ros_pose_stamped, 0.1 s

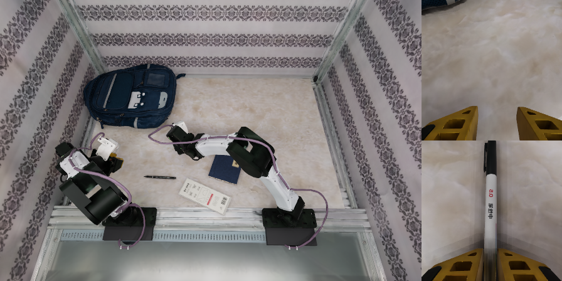R 333 125 15, 58 28 -76, 46 -89 2, 9. L 214 374 85, 57 -36 -74, -54 -84 -1, 29. Camera -193 -9 954, 49 1 -87, 1 -100 0
right_pose: {position: {x: 0.3327, y: 0.1247, z: 0.0151}, orientation: {x: -0.912, y: -0.224, z: -0.336, w: 0.073}}
right_gripper: {position: 0.0091}
left_pose: {position: {x: 0.2142, y: 0.3741, z: 0.0853}, orientation: {x: 0.895, y: -0.266, z: 0.345, w: 0.099}}
left_gripper: {position: 0.0288}

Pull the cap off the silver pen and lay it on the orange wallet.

right_pose: {position: {x: 0.3154, y: 0.1353, z: 0.0586}, orientation: {x: -0.878, y: -0.324, z: -0.333, w: 0.117}}
right_gripper: {position: 0.0000}
left_pose: {position: {x: 0.2130, y: 0.3717, z: 0.0849}, orientation: {x: 0.893, y: -0.272, z: 0.343, w: 0.104}}
left_gripper: {position: 0.0290}
